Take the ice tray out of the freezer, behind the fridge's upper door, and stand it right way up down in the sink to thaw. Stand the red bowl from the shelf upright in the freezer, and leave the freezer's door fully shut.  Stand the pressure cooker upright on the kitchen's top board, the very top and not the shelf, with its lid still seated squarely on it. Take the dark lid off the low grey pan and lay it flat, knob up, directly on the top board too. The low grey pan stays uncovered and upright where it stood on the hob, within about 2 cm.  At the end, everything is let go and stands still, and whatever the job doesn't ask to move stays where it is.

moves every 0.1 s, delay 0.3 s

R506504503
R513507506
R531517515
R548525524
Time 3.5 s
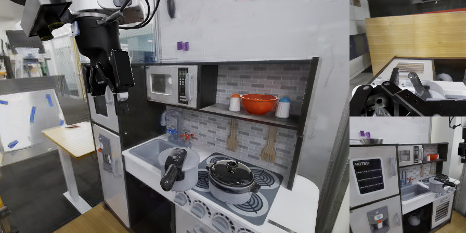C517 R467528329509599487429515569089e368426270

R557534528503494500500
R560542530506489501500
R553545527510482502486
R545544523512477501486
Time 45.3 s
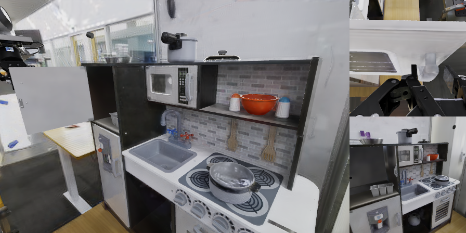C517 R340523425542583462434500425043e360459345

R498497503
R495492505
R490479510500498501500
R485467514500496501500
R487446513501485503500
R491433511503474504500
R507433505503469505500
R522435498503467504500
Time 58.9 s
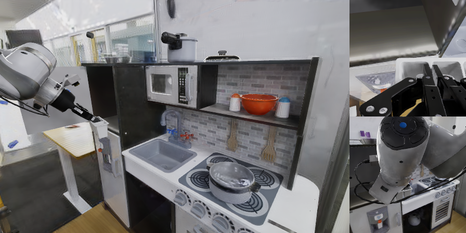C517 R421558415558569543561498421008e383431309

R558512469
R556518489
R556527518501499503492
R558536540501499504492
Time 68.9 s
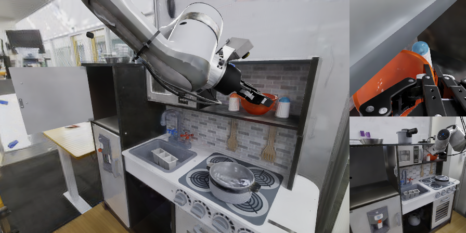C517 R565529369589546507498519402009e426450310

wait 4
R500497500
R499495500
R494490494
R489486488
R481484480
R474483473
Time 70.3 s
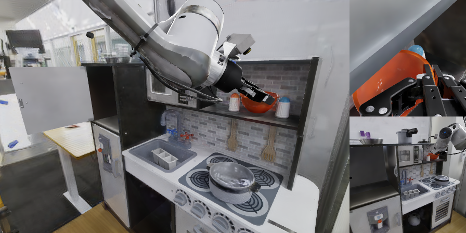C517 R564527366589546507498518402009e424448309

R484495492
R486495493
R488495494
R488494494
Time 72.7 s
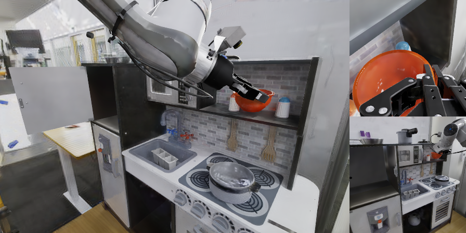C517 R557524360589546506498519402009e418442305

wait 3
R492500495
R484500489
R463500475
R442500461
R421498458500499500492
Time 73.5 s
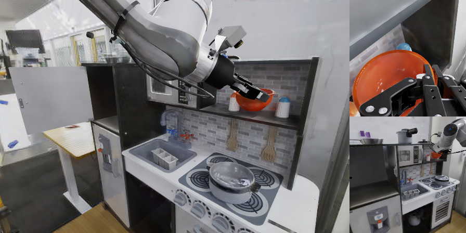C517 R557524361589545507498519402009e418441305

R407496459500499500492
R398498476500497500492
R393501493500495499492
R391506509500493499492
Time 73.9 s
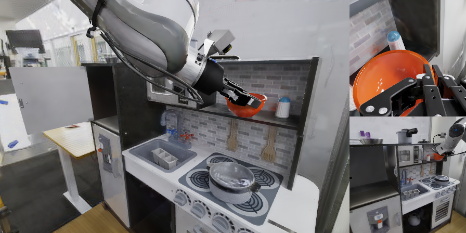C517 R547527354589546508499519402009e412437301

R392509517500491498492
R395510520499491498492
R397510519499491498492
R400510518500491498492
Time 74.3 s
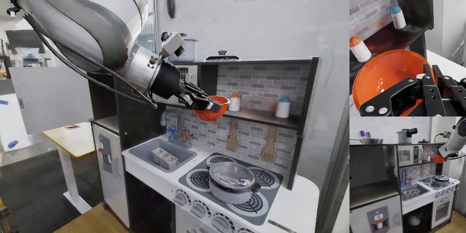C517 R521529354587547514505520402009e397429293

R401510517500492498492
R403510516500492498492
R404510516500492498492
R406511518500492498492
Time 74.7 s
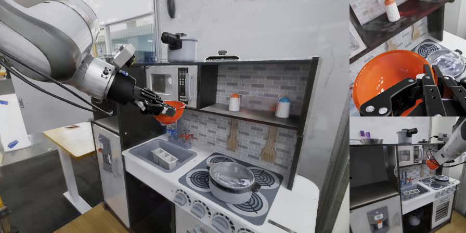C517 R493534365585547524516519403009e385426289

R409511519500492498492
R414511524500490498492
R418512528500489498492
R424513534500487498492
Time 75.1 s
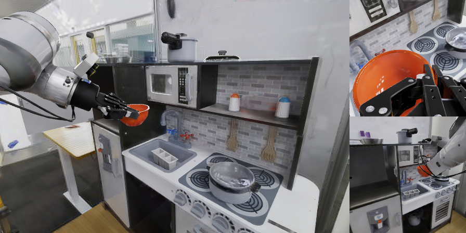C517 R465539375582547533526520406009e376425285

R429514539500487498492
R434517546499485499492
R437521553499484499492
R441522560498483500492
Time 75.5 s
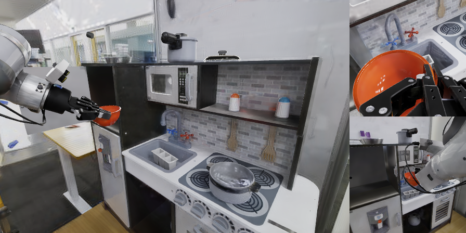C517 R440542387577546545540520411009e372426286

R443524566498482500492
R457524569498483500492
R471525570499485500492
R493524566499490500492
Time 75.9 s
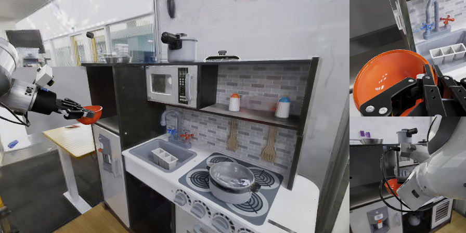C517 R419545403568545558556520419009e373426293

R510523563499493500492
R527522560498496500492
R541520558498498499492
R549520557497499499492
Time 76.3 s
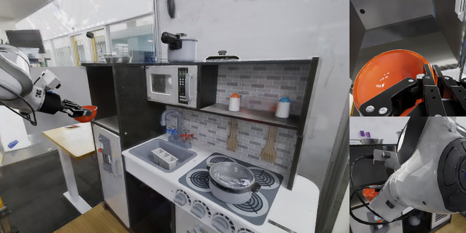C517 R409549422559545568567520429009e379430307

R551520557496499500492
R546522554496498500492
R541522550496497501492
R528524537496497501492
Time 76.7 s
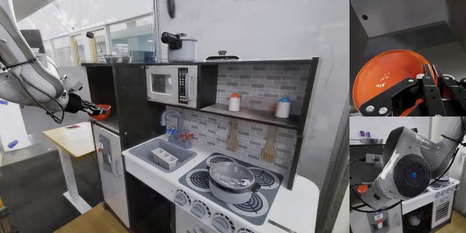C517 R420552439559543569567521429009e387436320

R517525524496497501492
R507521513496497500492
R501516506496496500492
R500509502496496499492
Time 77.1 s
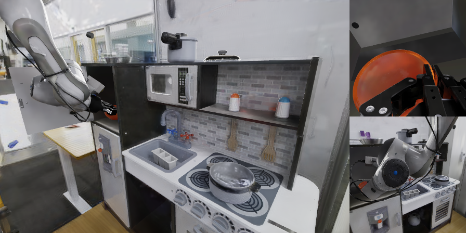C517 R432557453559543568567522429009e395444330

R500505500496497499492
R499503499496497500492
R499503498496497500492
R499503498497497500520
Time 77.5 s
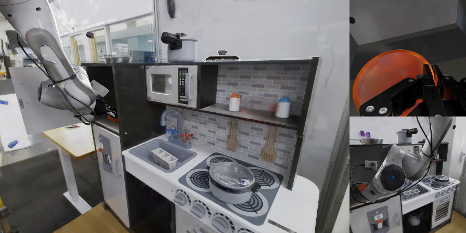C517 R433561456558544568567521429009e397448333

R500504497497498500520
R500503497497498500519
R500503497498498500510
R500501498
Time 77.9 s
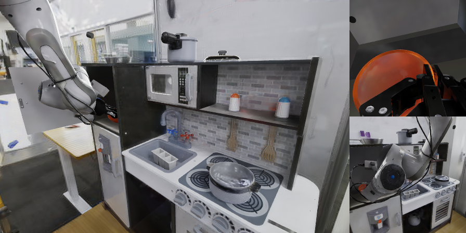C517 R433561456558544569568521430014e397448334

hold
hold
hold
hold
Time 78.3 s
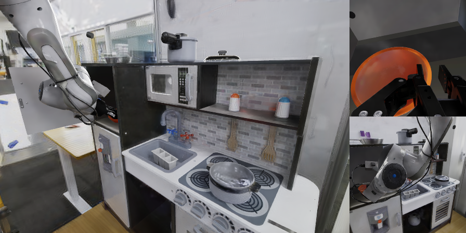C517 R433562455557546569569519430028e397448333

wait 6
R498495497
R496492495
R490481488500501500500
R484472481
R471460465493507501500
R460451450487512502500
R450442441483516503500
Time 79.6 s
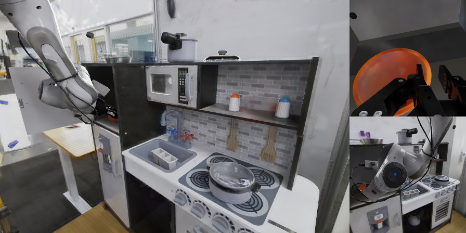C517 R432560455556545569570519431029e397447332

R444438435481517503500
R446435436481516505500
R452435438481515505500
R457432447483513508488
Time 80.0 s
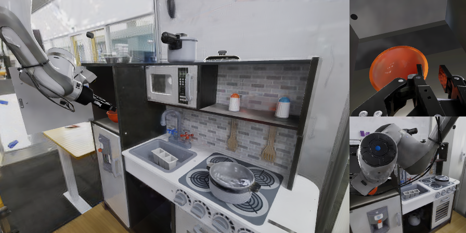C517 R422549446561556557561514422029e389438322

R459431455484511510488
R460429464485508513483
R459427472486507515492
R455432483487506516486
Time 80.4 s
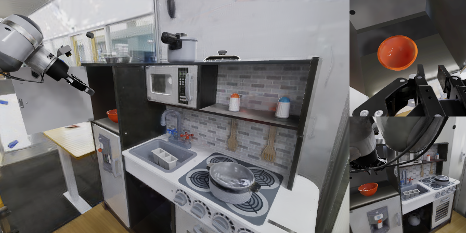C517 R406528434561569539549506413021e377429305

R449438491488505516492
R438458504489504514495
R429475516490503512500
R420492527490503510500
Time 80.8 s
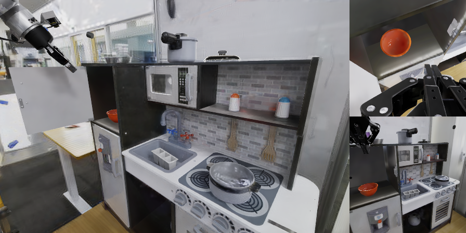C517 R394504428554580528542504409003e371426294

R415503537491504509500
R414510542491505509500
R416511545492506508500
R436524537493506506500
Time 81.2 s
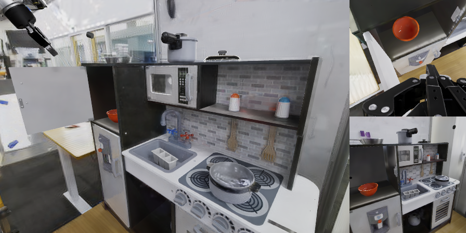C517 R375491431548585525540504409000e370428298

R453536527493505505500
R476550512494504504500
R492555501494504502500
R499546495496503501500
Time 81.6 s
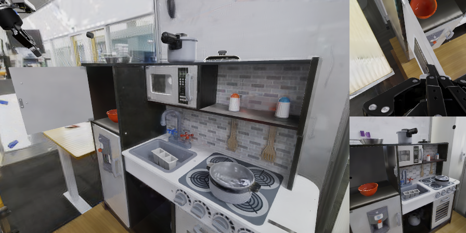C517 R352492442543588521538504408000e370433316

R499536493497502500500
R499523492
R498514493
R498510494
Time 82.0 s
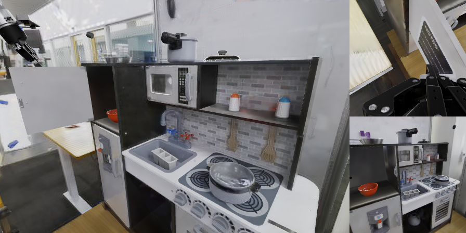C517 R349505444541590517535501406000e370437323

R498509494
R498509494
R498509494
R498508495
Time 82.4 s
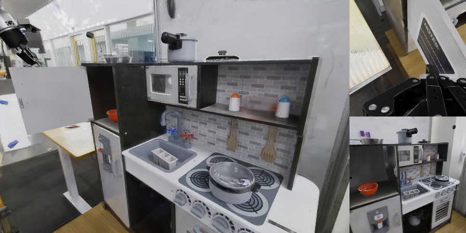C517 R350508444541590516535500406000e370437324

R498505496
R498502497
R498500499
R498499499
R498499499
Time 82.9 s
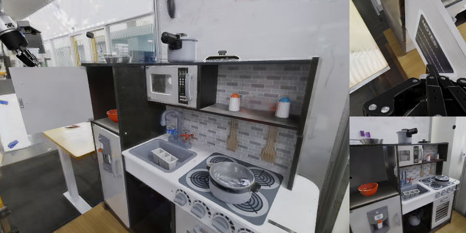C517 R350510443542590515535499406000e370437324

R498499499
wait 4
R506499494500499501500
R512500489
R527501474500496501500
R542502461500493500500
R558501452499489499500
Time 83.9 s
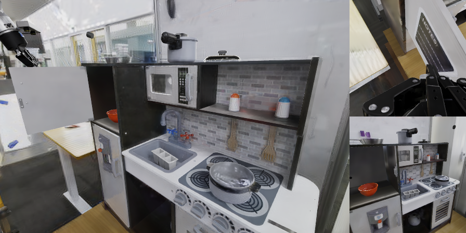C517 R349510443542590515535500406000e370437323

R568499447499486499500
R575499450499484498500
R579500454500483498500
R580500465500482498500
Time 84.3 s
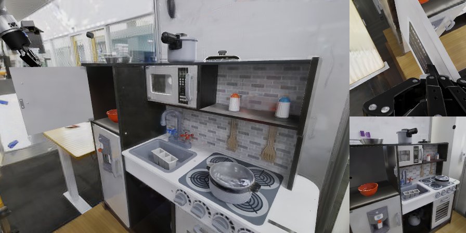C517 R359511437539590518540501408000e371432312

R579501475499482499500
R577501489499482499500
R574502502499482499500
R566503514499482499500
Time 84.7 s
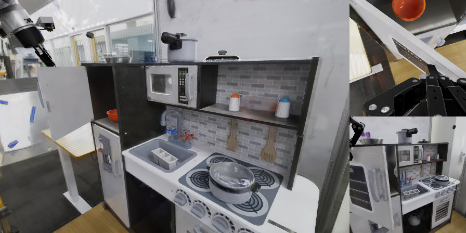C517 R382510427536590524554501416000e371427296

R559504521499483500500
R543505524498486500500
R530506526498489501500
R518505527498492501500
